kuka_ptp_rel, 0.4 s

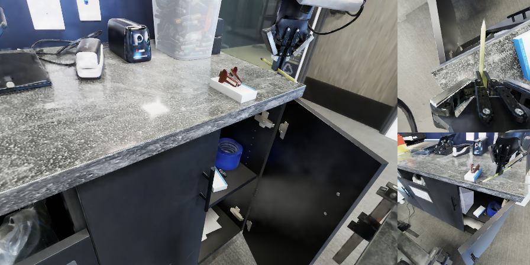R joints -28 44 17 -85 -13 128 15, 700 -178 441, 1 3 -100, 39 92 3, 6. Camera 353 344 612, 64 -52 -56, -58 -81 9

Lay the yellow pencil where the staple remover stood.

PTP_REL {A1 4.25, A2 -3.03, A3 -1.27, A4 -2.47, A5 1.66, A6 -0.25, A7 13.30}
GRIP(0.3)
